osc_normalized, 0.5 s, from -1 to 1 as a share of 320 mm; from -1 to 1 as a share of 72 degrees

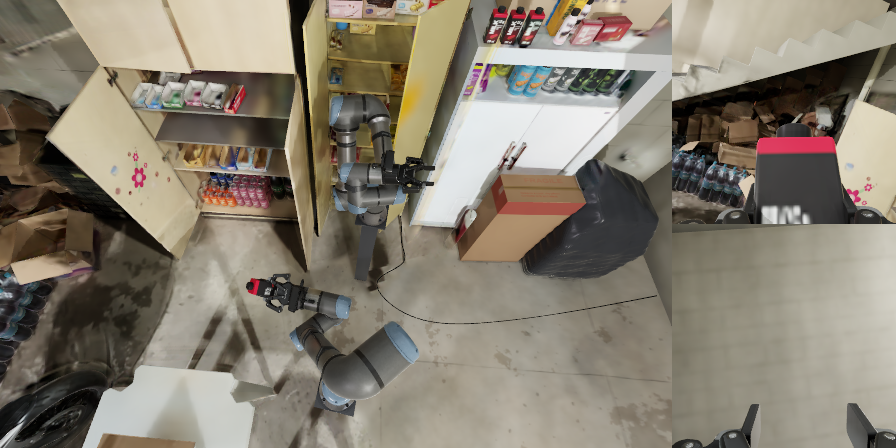R -182 -253 803, -98 -1 18, -3 99 -11, 61. L 334 192 578, 100 -2 0, -2 -92 38, 51. Camera -11 518 1725, 11 -48 -87, -98 -22 0

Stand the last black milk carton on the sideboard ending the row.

[0.310, 0.258, -0.088, -0.057, 0.055, -0.335, -0.39, -0.309, -0.205, 0.261, -0.049, -0.124, -0.228, 0.74]
